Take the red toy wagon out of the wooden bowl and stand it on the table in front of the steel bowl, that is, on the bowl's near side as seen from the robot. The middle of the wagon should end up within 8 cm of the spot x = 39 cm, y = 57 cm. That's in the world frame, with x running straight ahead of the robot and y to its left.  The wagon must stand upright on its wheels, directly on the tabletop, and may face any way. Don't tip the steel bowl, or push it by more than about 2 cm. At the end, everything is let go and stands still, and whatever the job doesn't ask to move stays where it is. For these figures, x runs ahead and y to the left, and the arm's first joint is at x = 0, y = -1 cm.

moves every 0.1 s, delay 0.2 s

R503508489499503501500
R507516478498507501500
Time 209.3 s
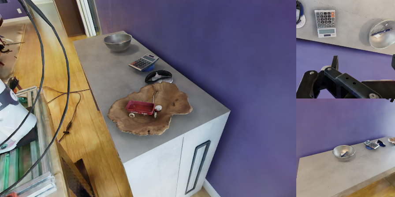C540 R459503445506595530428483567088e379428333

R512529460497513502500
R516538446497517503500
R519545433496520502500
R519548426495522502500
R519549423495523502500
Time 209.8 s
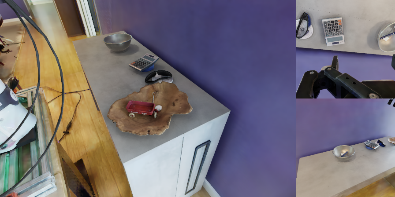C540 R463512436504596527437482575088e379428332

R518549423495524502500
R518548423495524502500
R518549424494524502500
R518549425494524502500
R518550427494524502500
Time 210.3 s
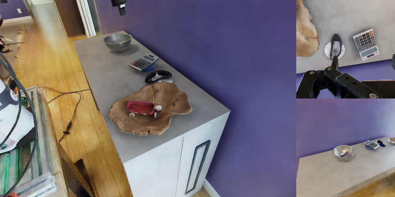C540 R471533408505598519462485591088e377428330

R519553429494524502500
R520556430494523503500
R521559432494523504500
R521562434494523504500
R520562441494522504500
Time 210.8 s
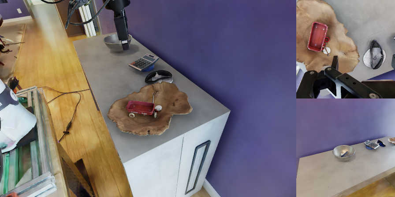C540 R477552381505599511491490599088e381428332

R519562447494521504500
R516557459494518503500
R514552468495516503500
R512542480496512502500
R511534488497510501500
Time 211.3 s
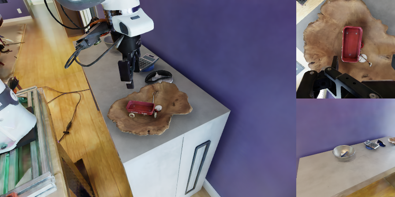C540 R482574360501600504517496598088e398429337

R511520494498506500500
R509510496498504500500
R509503497
R508499497
R507498497
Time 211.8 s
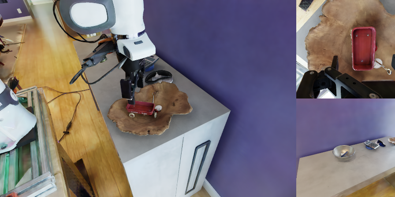C540 R483585356499600501526499596088e410432341

R506498497
R505499497
R503500498
hold
hold
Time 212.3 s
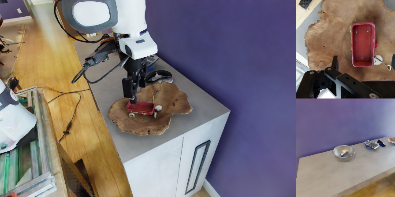C540 R485585356500600500528500596088e410432341

hold
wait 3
R498509504500497500500
R498518508500495500500
R499526510500494500500
R501532510501494500500
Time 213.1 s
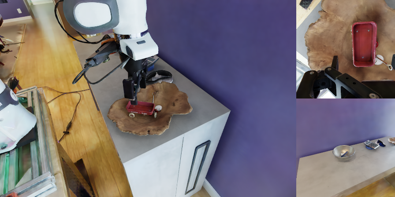C540 R485586356500600500527500596088e412433341

R503533507501495499500
R504531504501496499500
R504527503501497499500
R504523502
R504519502
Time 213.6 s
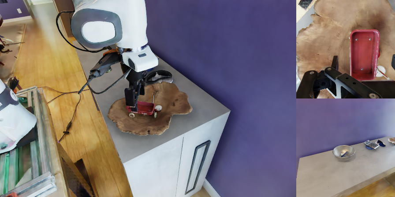C540 R484596358498600499524501597088e420437344

R504515502502498498500
R504511502502498498500
R504508502
R503505502
R503503502
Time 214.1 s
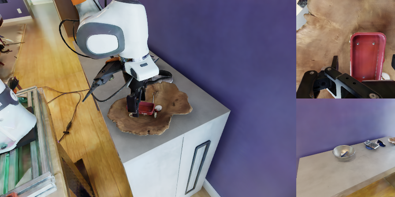C540 R484602358498600499523502597088e426441346

R503501501
R503500501
R502500501
R502500501
hold
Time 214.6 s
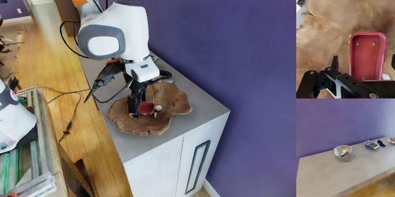C540 R484603358498600499523501597088e427441346

hold
hold
R498500499
R498500499
R498499500
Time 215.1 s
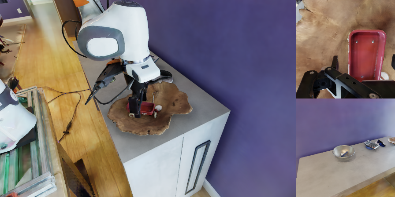C540 R485603359500600500522500598088e427442346

R498499500
hold
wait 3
R500499500500501500460
R500499500500501500460
R500499500500501500460
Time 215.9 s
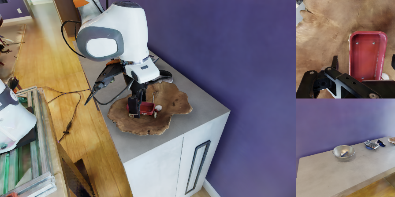C540 R485603358500600500521500598088e427442346

R500499500500500500460
R500499500500500500460
R500499500500500500460
R500499500500500500460
R500499500500500500460
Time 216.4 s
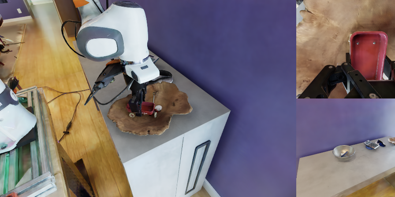C540 R485603358500600500522500598050e427442346

R500499500500500500460
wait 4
R500492500
R499486500
R499475500
R497466499
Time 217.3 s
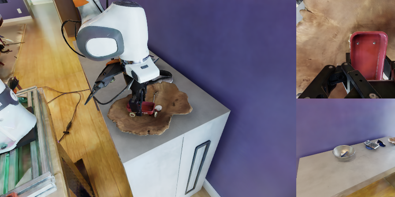C540 R485603359500600500522500598050e427442346

R497457499
R496453498
R495456498
R494462499
R494476499
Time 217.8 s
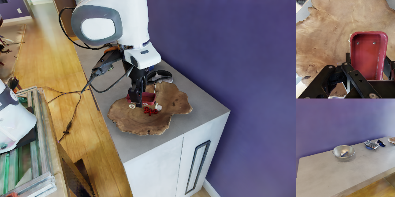C540 R486591359501600502522498598050e417436343

R494488499
R495497499
R496501499
R498501499
hold
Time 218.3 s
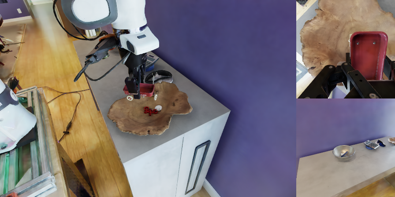C540 R485583359501600502521498598050e408432340

hold
hold
R502500501
R503500501
R503500501
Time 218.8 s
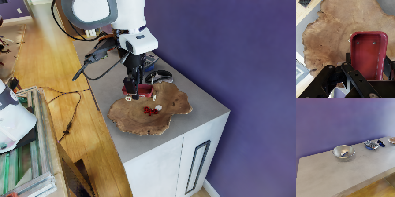C540 R484583358500600500522500598050e408432341

R503500500
hold
hold
hold
hold
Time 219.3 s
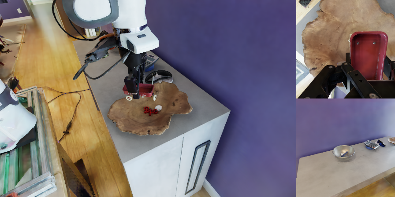C540 R485582359500600500522500598050e408432341

R494500511
R489499522
R479497540
R471495554
R462492566
R456489573
R451488575
R450488574
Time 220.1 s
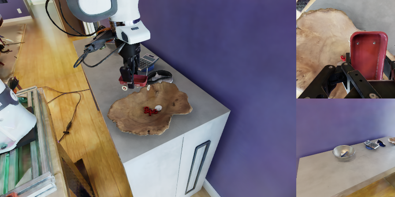C540 R478582376499600500521500598050e406432344

R450490572
R451492572
R453493572
R455495574
R455498576
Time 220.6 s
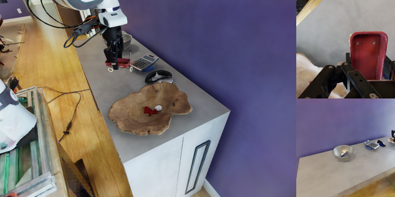C540 R459579407500600500521500598050e401431350

R455502577
R454505578
R454506579
R454506580
R453507580
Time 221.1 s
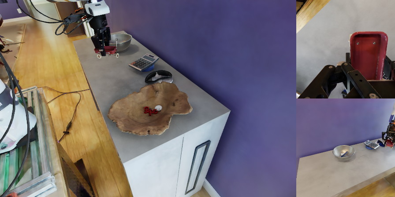C540 R441577435501600501521499598050e400433358

R452507581
R451507581
R451509580
R452510578
R454514574
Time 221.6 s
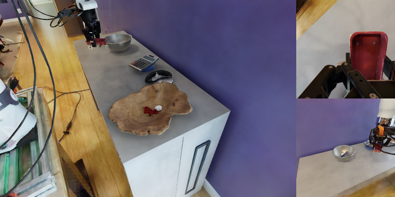C540 R423577463501600501521499598050e402439372

R456517571
R459521566
R462525562
R466530556
R469533551
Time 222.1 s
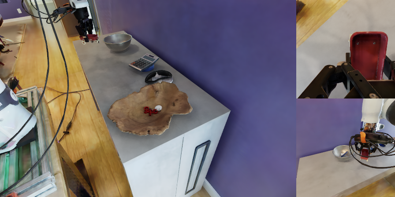C540 R405579488501600501521499598050e401450387

R474537543
R478540537
R484541528
R489541522
R493537515
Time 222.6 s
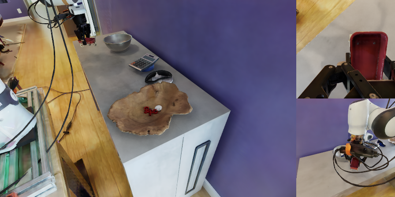C540 R395590503501600500521500598050e399463400

R495533512
R496527510
R495523509
R495517509
R494513508
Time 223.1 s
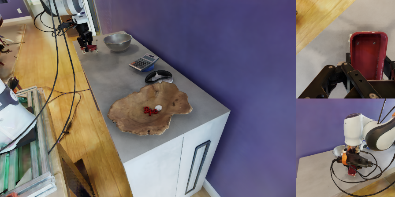C540 R394602505501600498522502598050e398473406

R494509508
R494506508
R495505507
R495505507
R495505506
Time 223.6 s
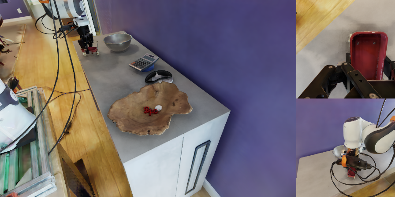C540 R394605506501600498522502598050e398475407

R495505506
R495505505
R496503503
R498502502
R498501500
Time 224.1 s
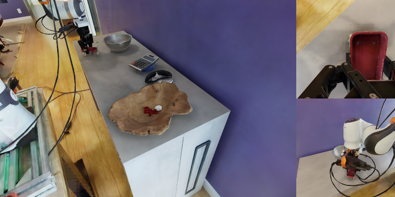C540 R393606507500600500521500598050e398476407

R499501499
R499501499
R499501499
R499501499
R499501499
R499501499
R499501499
R499501499
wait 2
R499500499500500500538
R499500499500500500538
R499498499500500500538
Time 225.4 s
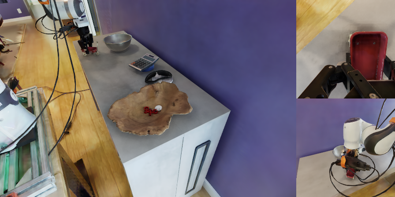C540 R393606508500600500522500598050e398476407

R500496499500500500531
R501488500500500500521
R502481500500500500512
R502471500
R502461500
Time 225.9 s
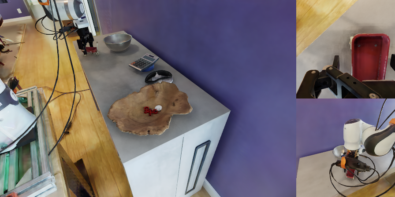C540 R392607507499600500522500597086e398476407

R502451498
R502446494
R502448491497498499500
R502453488497498499500
R502467486497498499500
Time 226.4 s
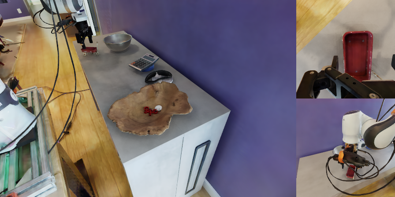C540 R392597511499600503524498597088e397472406

R503479486497498499500
R503487485497497500500
R503490486497497500500
R503490487497498500500
R503489488497498500500
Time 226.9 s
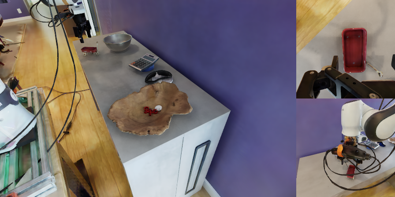C540 R392589511500600502524498597088e396468403

R503489490
R503491492
R501494495
R500498497
hold
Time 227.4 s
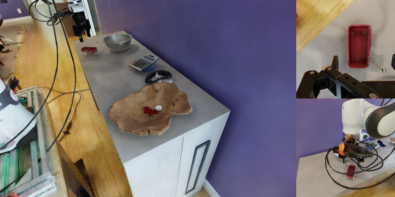C540 R393587508500600500522500597088e397466402

R499503501
R499503502
R500502503
R500502503
R500502503
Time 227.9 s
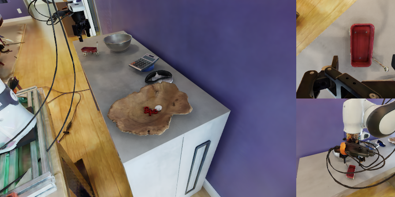C540 R393587507500600499522501598088e397465401

R500502503
R500502503
R500502503
R500502503
R500501503
R500501503
R500501504
R500500504
R500500504
R500500503
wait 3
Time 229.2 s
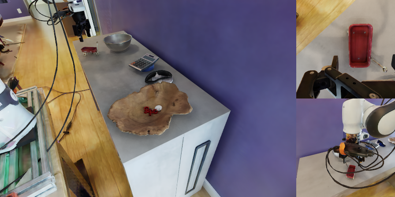C540 R393587507499600500522501597088e397466402

done
